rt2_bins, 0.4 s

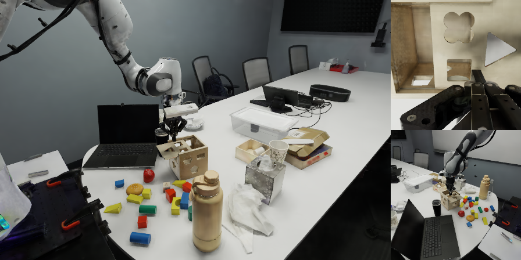R 609 86 165, 0 1 -100, -97 25 0, 0. Camera 122 -653 635, 57 69 -44, 77 -64 -1

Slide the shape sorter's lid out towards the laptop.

0 128 128 128 128 128 128 255
